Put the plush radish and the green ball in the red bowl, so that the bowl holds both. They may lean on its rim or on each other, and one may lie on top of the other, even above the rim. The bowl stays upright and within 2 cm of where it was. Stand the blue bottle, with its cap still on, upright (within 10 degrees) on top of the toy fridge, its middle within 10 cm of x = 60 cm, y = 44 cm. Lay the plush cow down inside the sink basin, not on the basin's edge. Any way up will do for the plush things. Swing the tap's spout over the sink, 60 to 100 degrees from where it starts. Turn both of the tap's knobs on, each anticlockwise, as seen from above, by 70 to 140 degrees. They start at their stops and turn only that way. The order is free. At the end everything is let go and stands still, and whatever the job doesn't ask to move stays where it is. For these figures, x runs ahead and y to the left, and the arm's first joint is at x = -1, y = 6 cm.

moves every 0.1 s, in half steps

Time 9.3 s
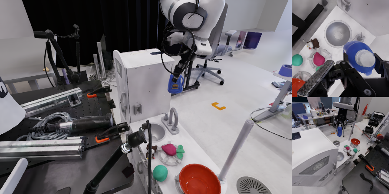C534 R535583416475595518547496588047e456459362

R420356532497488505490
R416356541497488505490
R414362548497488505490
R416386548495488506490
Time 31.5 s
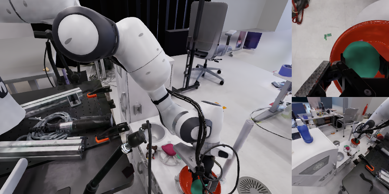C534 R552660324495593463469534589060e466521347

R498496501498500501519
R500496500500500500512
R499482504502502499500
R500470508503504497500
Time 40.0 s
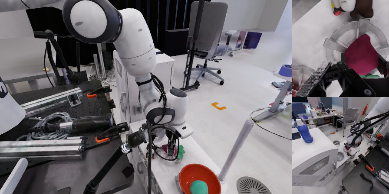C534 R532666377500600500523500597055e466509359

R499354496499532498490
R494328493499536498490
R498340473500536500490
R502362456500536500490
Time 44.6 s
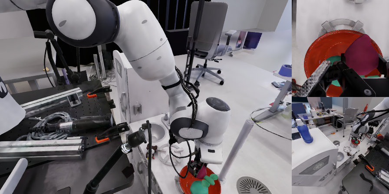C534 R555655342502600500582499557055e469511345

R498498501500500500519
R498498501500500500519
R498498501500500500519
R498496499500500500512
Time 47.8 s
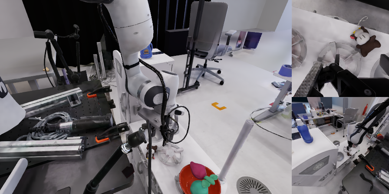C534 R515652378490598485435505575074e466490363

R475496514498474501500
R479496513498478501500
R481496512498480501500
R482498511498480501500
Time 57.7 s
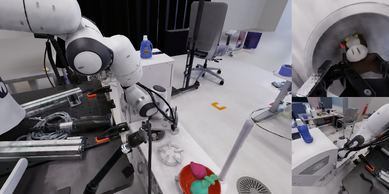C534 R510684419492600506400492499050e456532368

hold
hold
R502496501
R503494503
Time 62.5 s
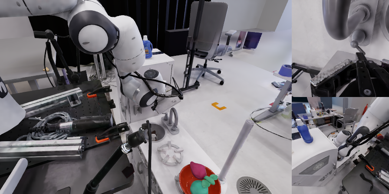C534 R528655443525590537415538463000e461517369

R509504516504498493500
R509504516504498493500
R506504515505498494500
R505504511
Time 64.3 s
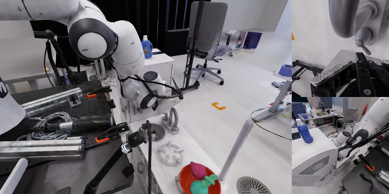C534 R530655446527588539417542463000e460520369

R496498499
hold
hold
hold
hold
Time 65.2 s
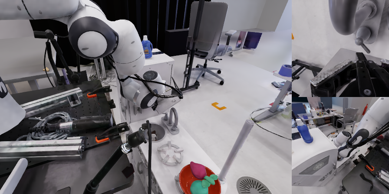C534 R529655446527588540417542463000e460519369

R499502496e502504493
R503502495
R503502497
R504502501
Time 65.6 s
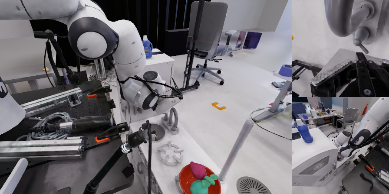C534 R528655445526588540417541463000e461519368

R503502503
R505502503
R505500503
R505502503
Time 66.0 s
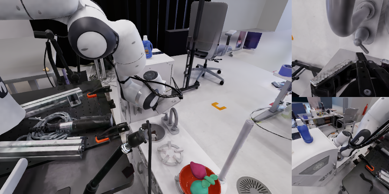C534 R529654445526588539417541463000e461519368

hold
hold
hold
hold
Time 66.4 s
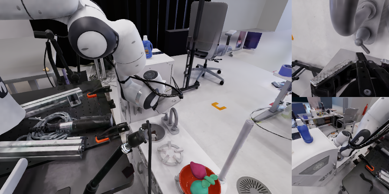C534 R529654446527588539417542463000e461520368

hold
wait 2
R504516505
R508528512
R512540519
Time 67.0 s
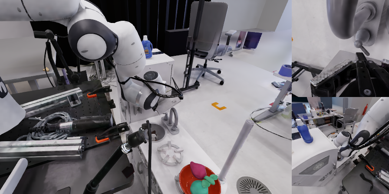C534 R529656446527589538417541463000e460522368

R515546529
R514538527
R514530519
R510518512
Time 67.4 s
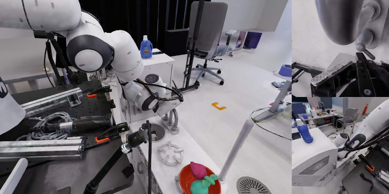C534 R531661448527589538416541464000e456529369

R505510511
R494504502498494499500
R487502491494494500500
R480502481490492501500
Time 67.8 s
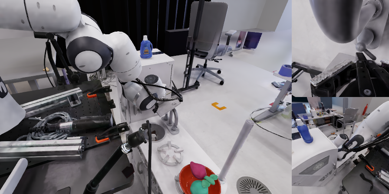C534 R530663449527589537417541462000e455530371

R476498474488490501500
R476494467487490504500
R479488463487492506500
R484486459487492506500
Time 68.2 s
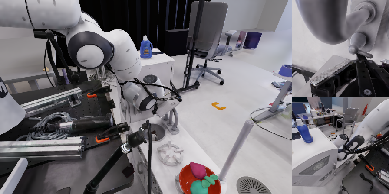C534 R529664445526591533420540456000e456528372

R484486459487492506500
R485486465490494507500
R488488466490494507500
R492488467489494505500
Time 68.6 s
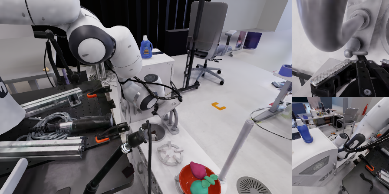C534 R528664443525592530420537453000e457525372

R494488466491492505500
R495488468491492505500
R494488473491492505500
R493488477493492506500
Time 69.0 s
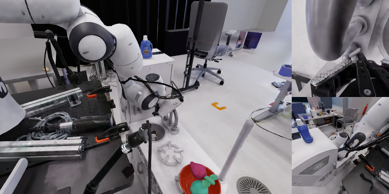C534 R529664440524593528420535451000e457524372

R492488481495494506500
R491488484497494505500
R490488486499494502500
R490488486499494502500
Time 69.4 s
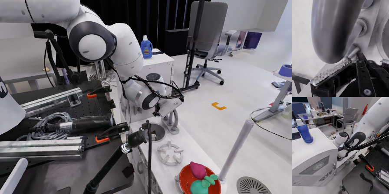C534 R529664439523593527420534450000e458523372

R488488487499494504500
R488488489
R487494491
R482500497
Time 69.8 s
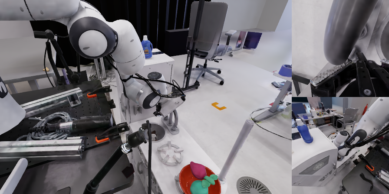C534 R530662438522594527421533448000e459521371

R482504501
R487506504
R493506504
hold
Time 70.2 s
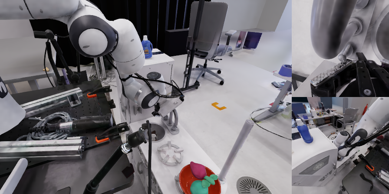C534 R527662438520594527421532448000e459520371

R504502501
R506502500
R506502500
R506502500
R504502501
R504502501
R504502501
R504502501
R504502501
R502504501
R500504500
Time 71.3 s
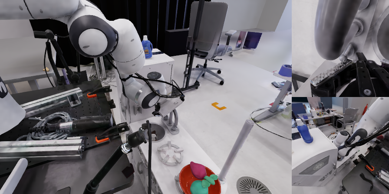C534 R528662438521594527421532448000e460519371

R500504500
R500504500
R494490500
R487474498500502500500
R475436493499504502500
R463400488500506506500
R476360474498508509500
R490332457497508511500
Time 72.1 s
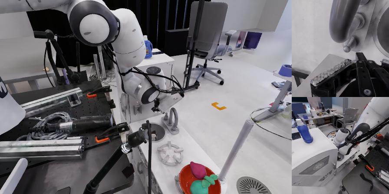C534 R528652439520594528420533450000e462510370

R490362453496508509500
R498372442497508511500
R497384440496508516500
R512402440498506515500
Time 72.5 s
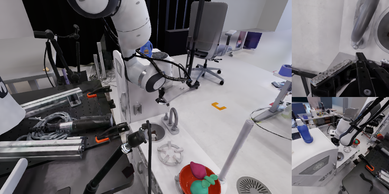C534 R533635434519594527417530453000e465494365

R528416440498506515500
R543440441497502511500
R552464443499502511500
R561480451498502509500
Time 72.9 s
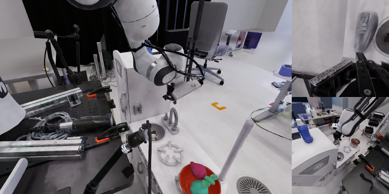C534 R542627425515596526414525455000e467489357

R569500459500502508500
R575518465500502508500
R568530476502502508500
R547560490504504507500
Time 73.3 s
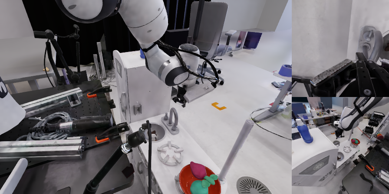C534 R552627418511596524413521456000e469495352

R526582503504504507500
R512596511504504505500
R499584511
R496566507502502501500
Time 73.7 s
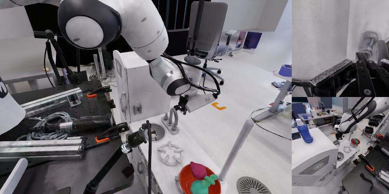C534 R553640416508597525411518458000e468506352

R482538497
R473514487
R461498482
R449492475
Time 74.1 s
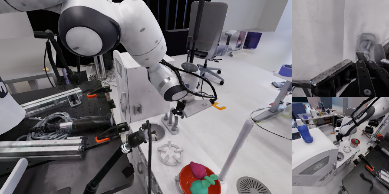C534 R550645415508596526410519460000e468510351

R434488474
R425482472
R419478478
R416476483
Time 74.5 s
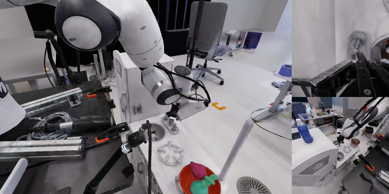C534 R542646414509596527411520459000e469506350

R414474492
R413474496
R420476503
R427476507
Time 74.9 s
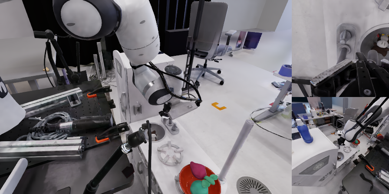C534 R533646415508596528411519459000e469501350

R442476507
R452476506
R459476504
R465478502
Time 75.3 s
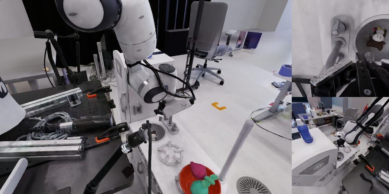C534 R527645418508596527411519458000e469498353

R469478501
R471480500
R475480499
R477480499
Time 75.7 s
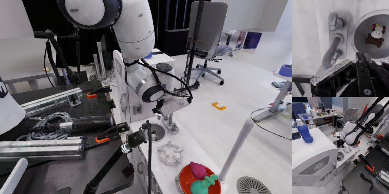C534 R525645420507596527411519458000e468497355

R475480499
R478480496
R481480493
R485480490
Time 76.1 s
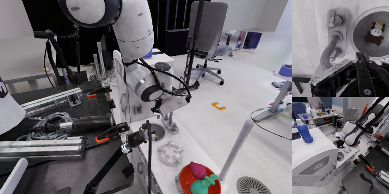C534 R524645421508596527411519458000e468496356

R486480489
R485484490
R483488492
R486496496
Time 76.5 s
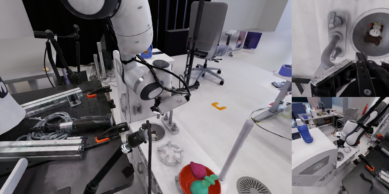C534 R523642420509596526411519459000e468493357

R491500496
R496504499
R501506502
R503504503
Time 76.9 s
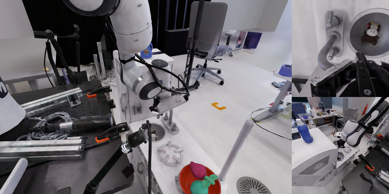C534 R522642419508596525411519459000e468492357

R505504503
R505504503
R505504503
R505504503
R505504503
R505504503
R505504503
R503504503
R503506503
R501506502
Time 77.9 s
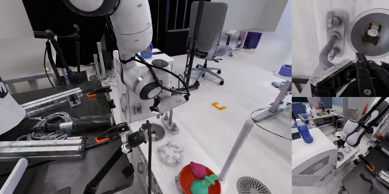C534 R522642419509596525411519459000e468492357

R499504502
R499502502
hold
hold
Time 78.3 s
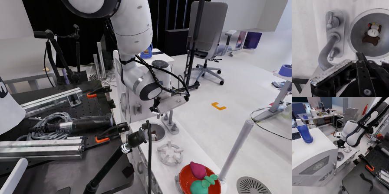C534 R522643420509596525411519459000e468493357

hold
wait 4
R509504487
R517508474499502498500
R535528463500506494500
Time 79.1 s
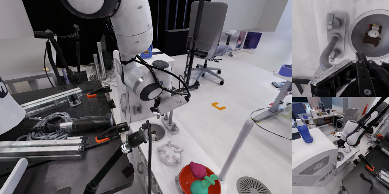C534 R524643418509596526410519460000e468494356

R550548458500508492500
R557560460499508488500
R560576478500508487500
R560586497500506485500
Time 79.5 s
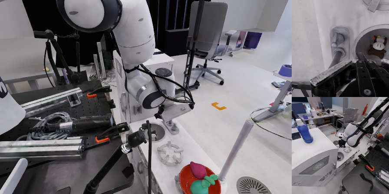C534 R530650412514596525409522464000e468501354

R560588512500506485500
R554580520500506485500
R549568523498504486500
R537544520499504490500
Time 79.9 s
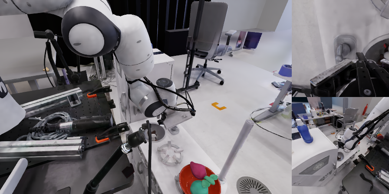C534 R535660414518595525409526467000e466514356

R529526514498502492500
R530512502498502494500
R533504492
R540502488
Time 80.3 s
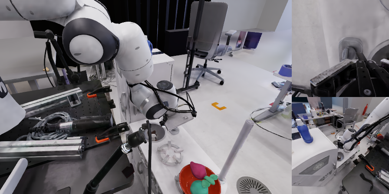C534 R539662414521594526410529468000e465519357

R544502485
R545504491
R544504502
R544506514
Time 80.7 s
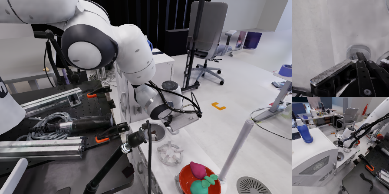C534 R545662412522594524410529468000e464522355

R541506526
R535508535
R529508542
R522508539
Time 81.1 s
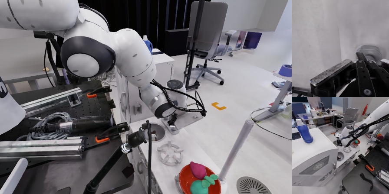C534 R550662415522595525410529468000e462527356

R513508538
R507506529e479524533
R502506522e484516530
R499490511
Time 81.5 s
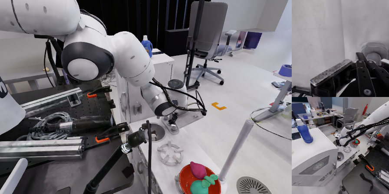C534 R551663417522594526410529469000e461529358

R498474501497496503500
R493434483496496507500
R485400469495496512500
R460364457492496517518
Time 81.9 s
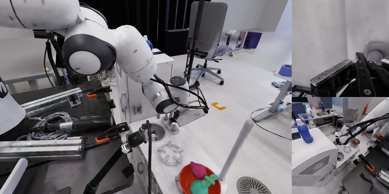C534 R553657417521594526410529469002e463523358

R437342450492496521518
R433374455493496519540
R417374460491498519540
R408374464492500521534
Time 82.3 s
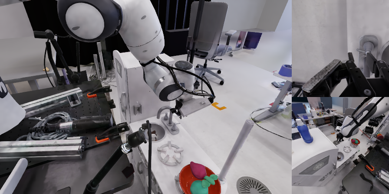C534 R550639413516596525409524466034e468501353

R409380475492500521540
R414382477492502521540
R425404480493502519540
R436428481494502514532
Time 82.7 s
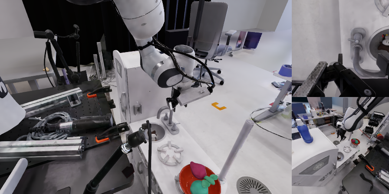C534 R544625412511597523408518464069e468486351

R447454484495502512524
R456472486496504509515
R464482490496504509507
R470486490498504509500
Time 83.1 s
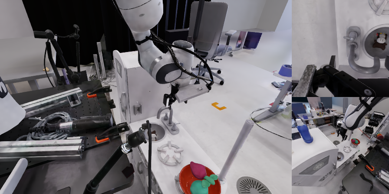C534 R541623411509597522408517464088e467481351

R475486493498504507500
R477484492498504507500
R481484493497502505500
R486486496
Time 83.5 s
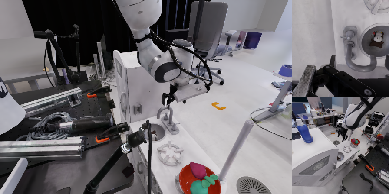C534 R539622410507597522407514465088e467479350

R493492496
R498498499
hold
R502506499
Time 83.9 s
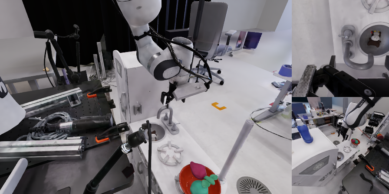C534 R538620410506598521407513465088e467477350

R504506501
R504506501
R506504500
R505504503
R505504503
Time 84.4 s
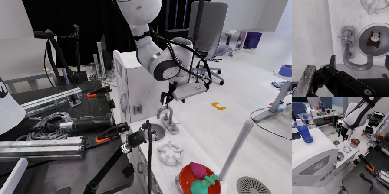C534 R537621409506598521407513465088e466477351

R506502505
R507502502
R507502502
R507502502
R507502502
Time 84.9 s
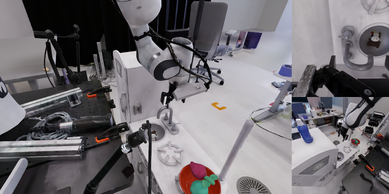C534 R538620410506598521407513465088e466477351

R505504503
R503504503
R501504502
R501504502
